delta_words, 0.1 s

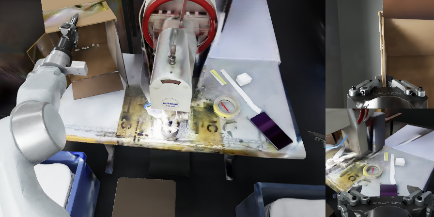R 481 630 367, -43 55 71, 86 0 52, 101. L -309 511 748, 11 -11 99, -6 99 12, 9. Camera 860, 0 83 56, 100 0 0

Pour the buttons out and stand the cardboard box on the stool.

L right 3 up 14 away 4 tipaway 4 close 9
